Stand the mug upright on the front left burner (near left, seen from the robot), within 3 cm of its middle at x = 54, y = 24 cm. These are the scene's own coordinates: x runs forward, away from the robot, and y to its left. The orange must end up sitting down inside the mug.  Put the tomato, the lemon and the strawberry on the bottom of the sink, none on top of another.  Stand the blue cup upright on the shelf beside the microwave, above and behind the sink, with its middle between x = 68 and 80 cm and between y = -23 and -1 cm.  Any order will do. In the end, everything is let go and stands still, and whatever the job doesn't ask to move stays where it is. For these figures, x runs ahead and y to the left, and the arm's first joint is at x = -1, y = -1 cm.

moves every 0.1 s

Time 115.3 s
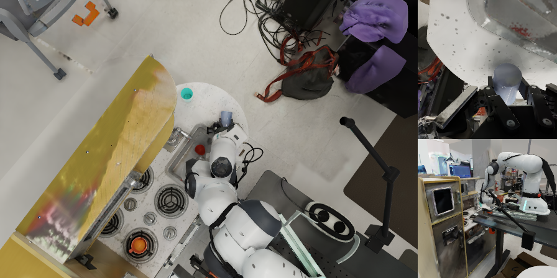C581 R517871325506580560400502508043e522742222

R497501507503502502490e498508498
R498501506502502502490e498506498
R498501504502502502490
R497500503
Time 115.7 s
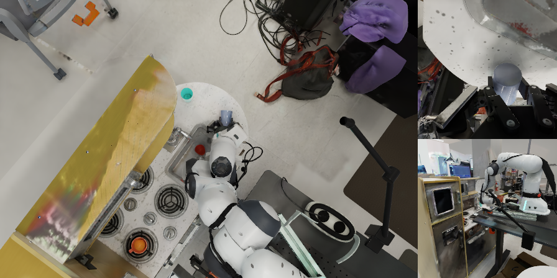C581 R517871326507579560400501509043e522743222

R497500503
R497500503
R497500502
R497500502
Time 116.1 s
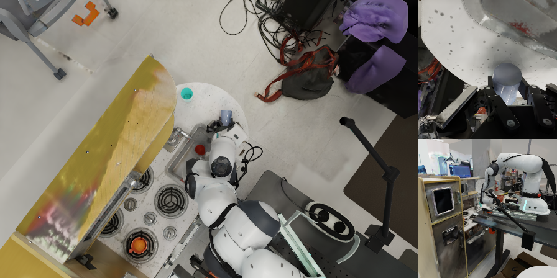C581 R517872326506579561400501509043e522744222

R497500502
R498500501
hold
hold
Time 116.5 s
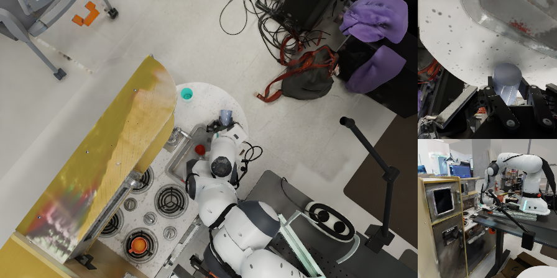C581 R517872326506579561400501510043e522744222

hold
R498500500500500501527
R498500500500500501527
R498500500500500501527
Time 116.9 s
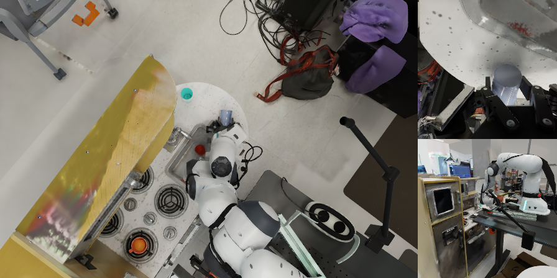C581 R517872326506579560400501509055e522744222

R498498501501500501520
R498495503501501501511
R497493504
R498493503
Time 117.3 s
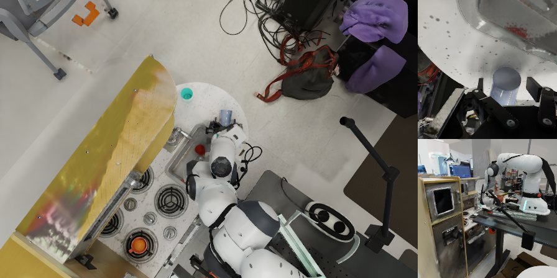C581 R516873326506579560400500509070e522745222

R500494502
R502495501
R502496500
R502496499
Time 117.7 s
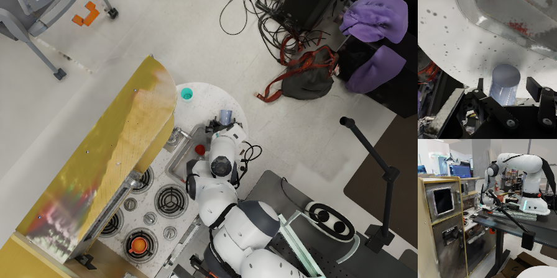C581 R516872327506579561400500509070e522745222

R501497498
R500497498
R500496498497500500500
R500496498494499500500
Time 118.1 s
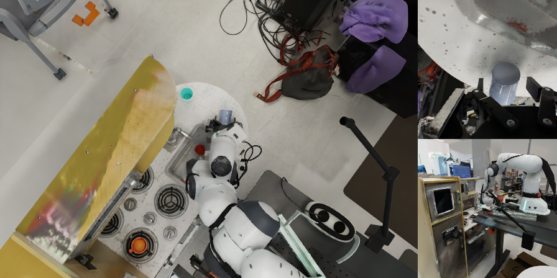C581 R516872327506579561401499510070e522744222

R501495497488499500500
R502494496483499501500
R502492495480499501500
R502491493478499501500
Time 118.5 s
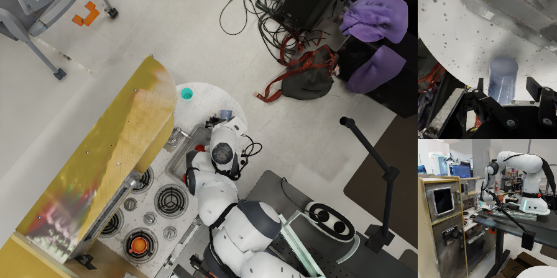C581 R516870328504587549401499511070e522739222

R502491492477499501500
R503492491476499501500
R503496492476498501500
R503498495476499501500
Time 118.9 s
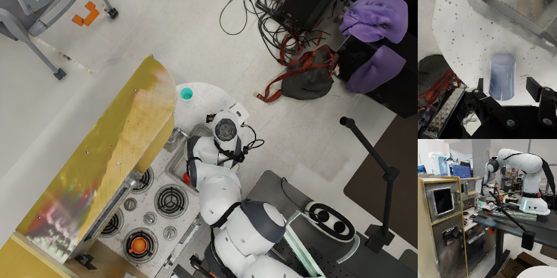C581 R516868327502596528401499510070e523733223

R502503498477499502500
R502507501477499502500
R502510502477499502500
R502512504478499501500
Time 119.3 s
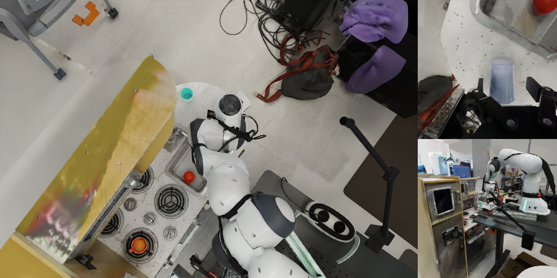C581 R516867325498600504401498510070e529733228

R502515506480499500500
R502518506482499499500
R502522506486499499500
R502523505490499498500
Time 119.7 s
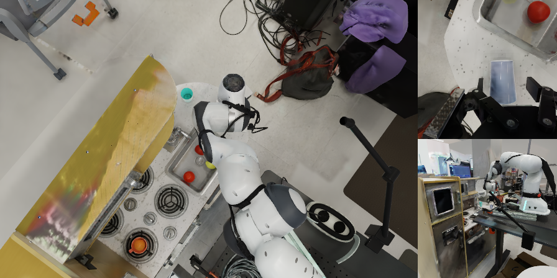C581 R516867325496599486401498510070e536739234

R501522504494499498500
R500518503497499498500
R500514501498499498500
R501511500
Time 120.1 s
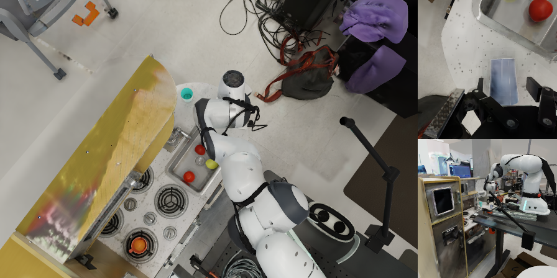C581 R516870326496599484401498510070e538745236

R502509499
R503509499
R502508500
R501506501
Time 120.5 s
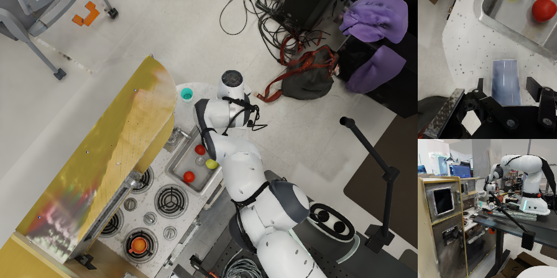C581 R517872326498598483400499510070e539747236

R500503501
hold
R498499500
R498498499
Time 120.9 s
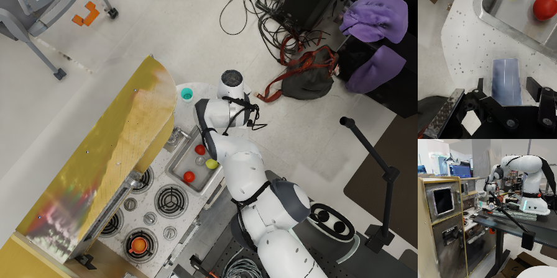C581 R516873327498598483400499509070e540748236

R499498499
hold
hold
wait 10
R501499499500500499460
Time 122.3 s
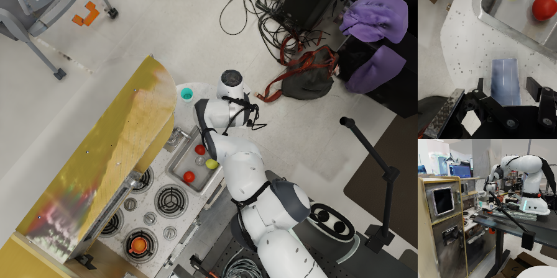C581 R516873327498598482400499509069e540748236

R501499499500500499460
R501499499500500500460
R501499500500500500460
R501498500500500500460
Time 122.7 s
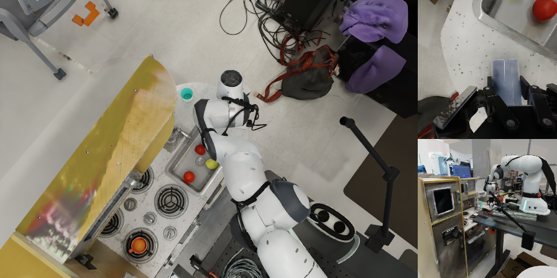C581 R516873326498598482400500509045e540748236

R501499500500500500460
R500499500500500500460
R500500501500500500460
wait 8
R500492501503497502490
R500483501505495503490
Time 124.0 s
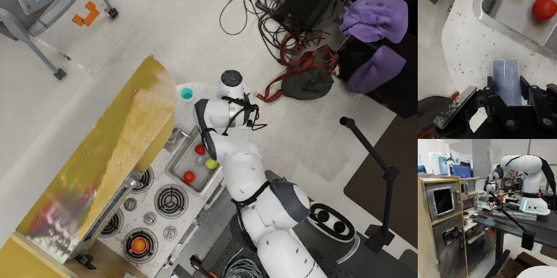C581 R516872327498599483400500509045e539746236

R499470500509490507490
R498459497512486510490
R496453490513483513490
R495450483514482514490
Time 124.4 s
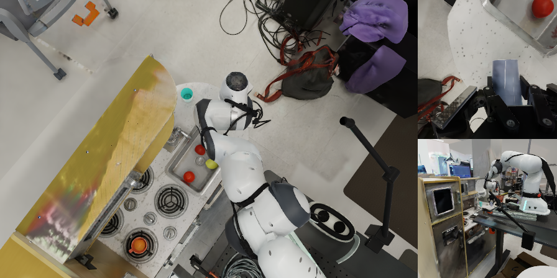C581 R516862330492600494400492495045e537734234

R494450477514481515490
R495452474515480515490
R496453474515480515490
R498454475516480514490
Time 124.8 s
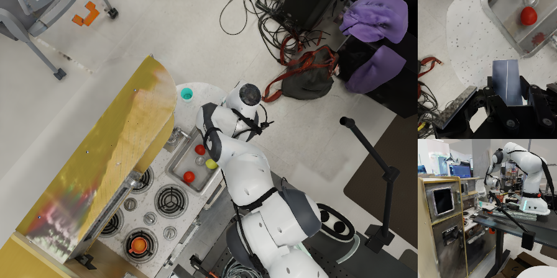C581 R512850326478597506405481474045e538715231

R499454477517480514490
R500453480517481514490
R501453481517481514490
R502454482518481513490e550453495
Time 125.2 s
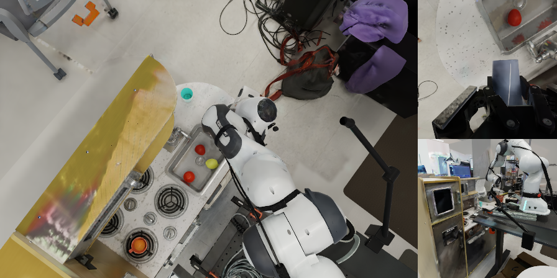C581 R509838321462591514417472452045e547701229

R503454483518481512490
R504455483519482512490
R504455484519482511490
R503456483519482511490
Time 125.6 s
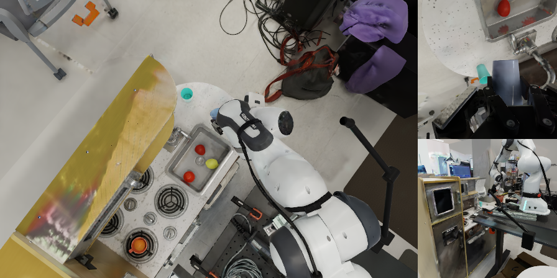C581 R507826317446582520432471432045e559691228

R499457481518482511490
R495456480518482512490
R491456478518482512490
R488455477518483512490
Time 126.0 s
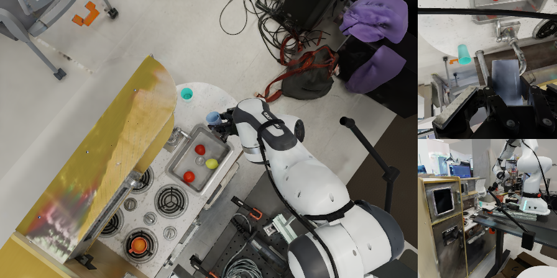C581 R503815311432570520451476416045e566684224

R483456476518484513490
R480457475517485514490
R479462476517486516490
R480468479516487517490
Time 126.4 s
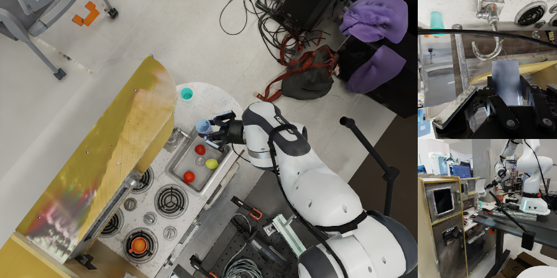C581 R493803302418555515471483406045e569679220

R481474482516488518490
R483480487515489517490
R489486494512493513490
R490491498510495511490
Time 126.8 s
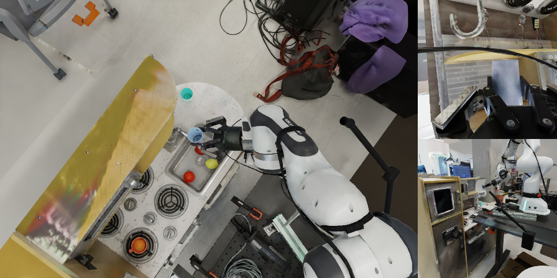C581 R487796295409540508487490401045e571679220

R490495501509497510490
R490497503508498509490
R492499505507499507490
R495500508506500506490
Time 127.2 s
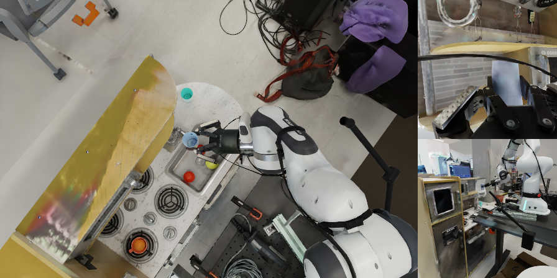C581 R483795291405532503494494400045e572680221

R496500510506501505490
R496499511505501505490
R495499512505501505490
R495500512505501505490
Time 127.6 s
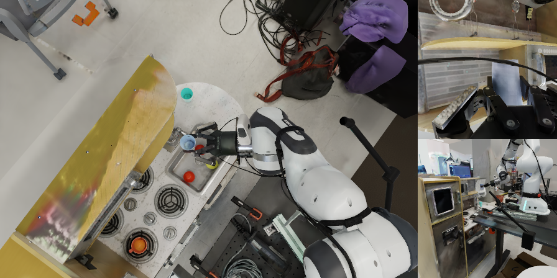C581 R481794289404529501498496400045e572681222

R497501515505502504490
R500502517504503503490
R501502518504504502490
R502502518503504502490
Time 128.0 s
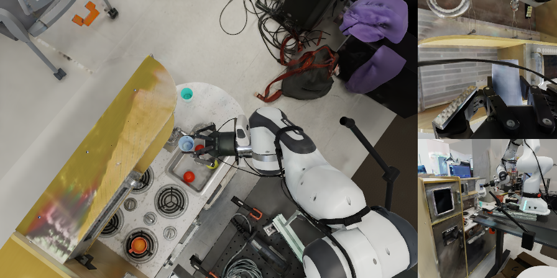C581 R480794289404527500499497400045e572681222

R502502518503504502490
R502502518503504502490
R502503516502504501490
R501503511502503501490
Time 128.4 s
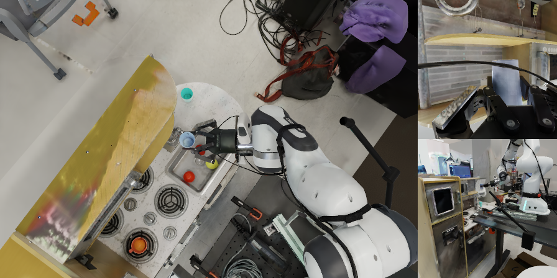C581 R480794292403525504496499400045e573682224

R500503506
R499502502
hold
hold
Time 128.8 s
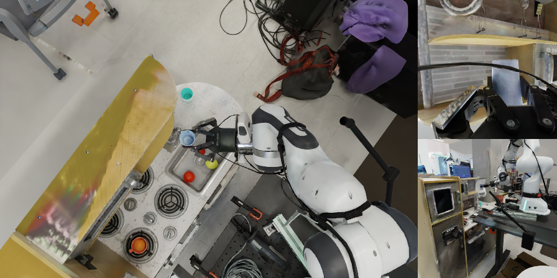C581 R480794293403524505495500400045e573683225

hold
hold
hold
hold
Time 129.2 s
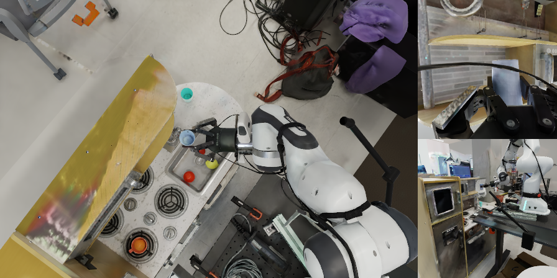C581 R480794293403525505495500400045e573683225

R501499498
R501499498
R501499498
R500499498
R500499498
R500499498
R500499498
R501499498
R501499498
R501499498
R501499498
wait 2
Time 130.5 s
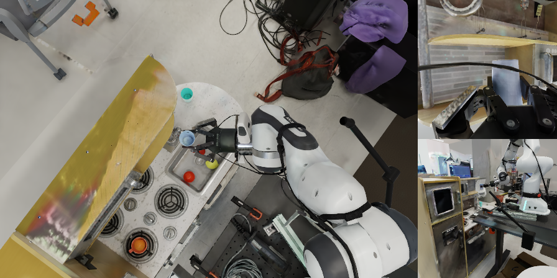C581 R480794293403525505495500400045e573683224

hold
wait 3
R491502505
R481504508
R467506513
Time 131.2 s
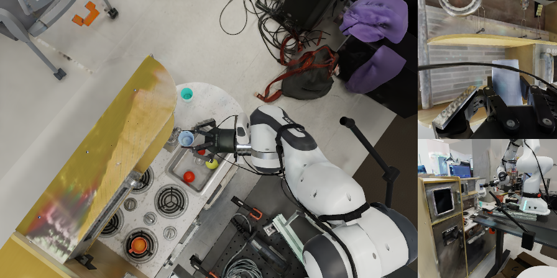C581 R479794293404526505495501400045e572683224

R456508518
R463509518
R462512520498499501490
R465514521
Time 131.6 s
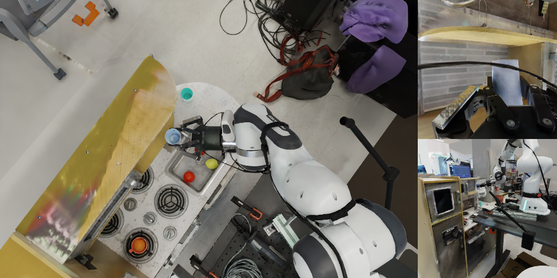C581 R468794295404527504496502400045e567685225

R469514522497500502490
R470516520
R473517519e485527517
R479516517e487524515
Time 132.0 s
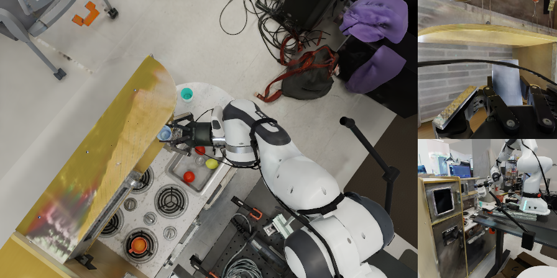C581 R461796298404527504496501400045e564689228

R483518515
R488519513
R491519513
R493517512
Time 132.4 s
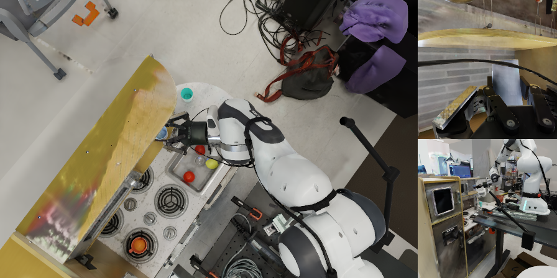C581 R458798299404526504496500400045e562692230

R494517511
R495518510
R496519509
R496518509
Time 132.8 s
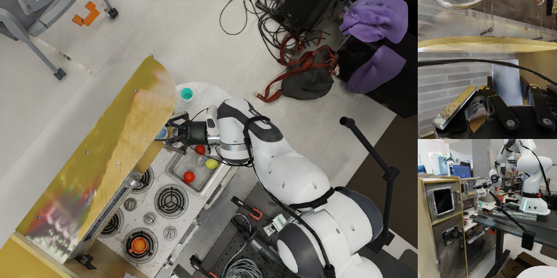C581 R458801299404526504496500400045e561694231

R496516509
R496513509
R496511509
R496510508
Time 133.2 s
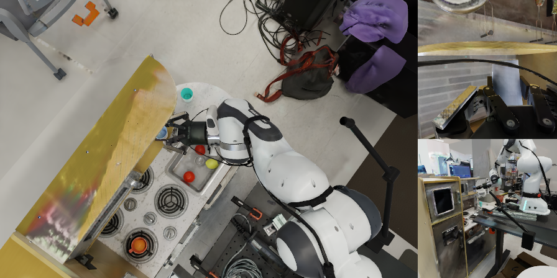C581 R458802300404526504496499400045e561695232

R496510508
R497510507
R498508505
R499505503
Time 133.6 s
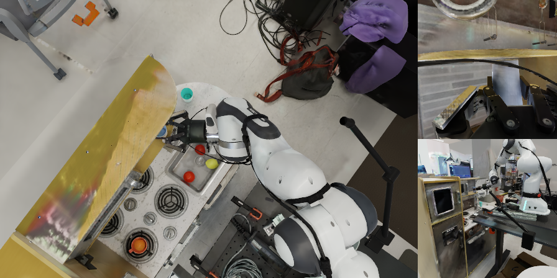C581 R457804301403526504495499400045e561698233

hold
R500498499
R501498498
R501498497
R501498497
R501498497
R501498497
R501498497
R501498497
R501498497
R501498497
R501498498
R501498498
R501498498
R501498498
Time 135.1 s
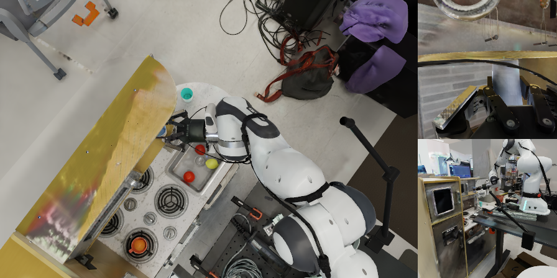C581 R457805302403525504496500400045e560698234

R502498498
R502499498
hold
hold
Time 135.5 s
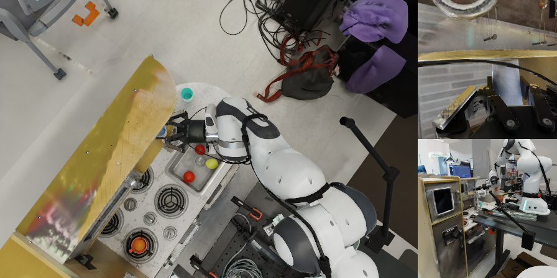C581 R457804301403526504496499400045e560698233

hold
hold
hold
hold
R500500501500500500526
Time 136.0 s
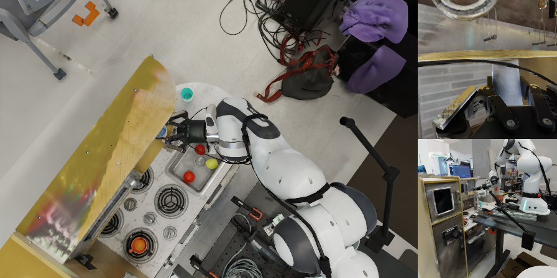C581 R457804301403526504496499400045e560698233

R500500501500500500526
R500500501500500500526
R500500501500500500519
R499500501500500500510
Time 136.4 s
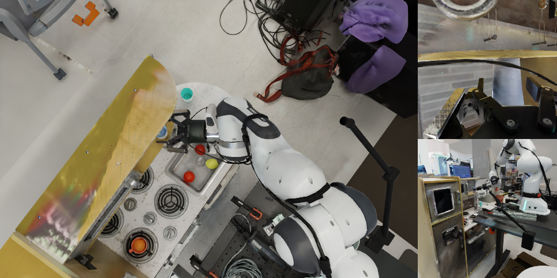C581 R457804301403526504496499400070e561698233

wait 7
R509497500
R518495500
R532491499
R542489497
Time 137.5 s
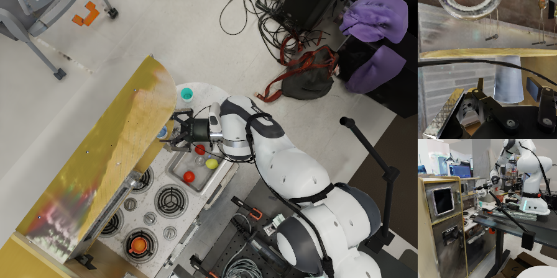C581 R461803302403525504496500400071e563696233

R541489495
R538489493
R531490491
R526492491
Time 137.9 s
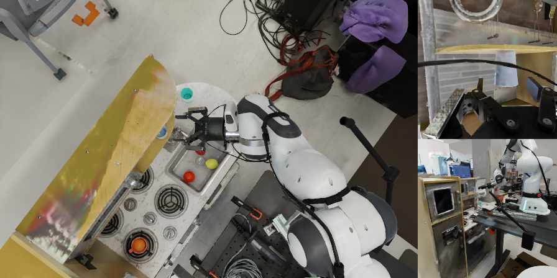C581 R472800303403525504496500400071e567692231

R521493491
R518494492
R513496493
R511496494
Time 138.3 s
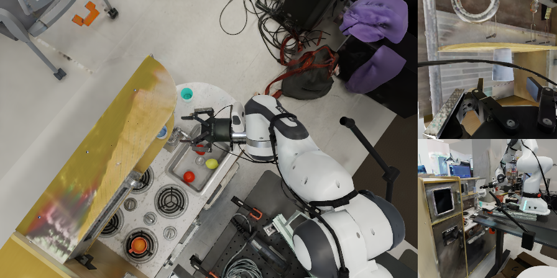C581 R477799302403525504496500400071e569690230

R511497495e498492493
R512496496e498492493
R512497496
R510496496
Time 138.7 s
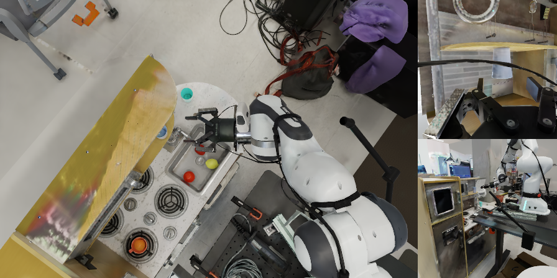C581 R480798302403525504496500400071e570689229

R506497495
R504498495
R502499495
R501499496
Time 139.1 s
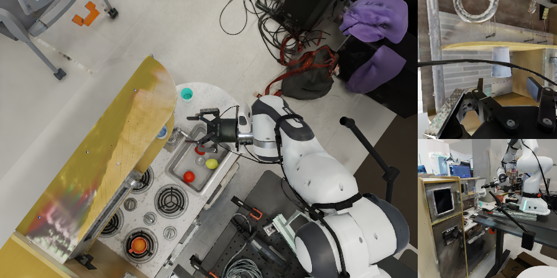C581 R481798301403525504496500400071e570688229

R501499497
hold
hold
hold
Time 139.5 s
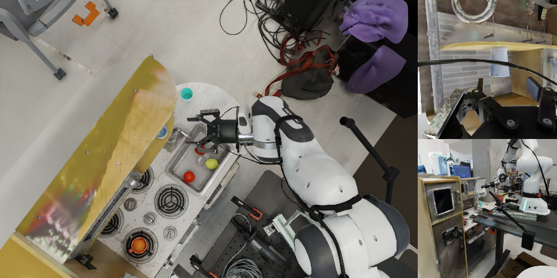C581 R481798300403526504496500400071e569687228

hold
hold
hold
hold
